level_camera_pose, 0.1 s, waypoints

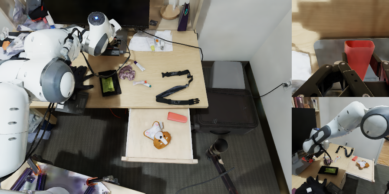R -204 868 767, -1 93 36, -100 -1 2, 41. Camera 928, 0 89 45, 100 0 0
R449717442499593536400499502041

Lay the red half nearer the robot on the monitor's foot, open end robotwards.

R449722446500592538400500499002
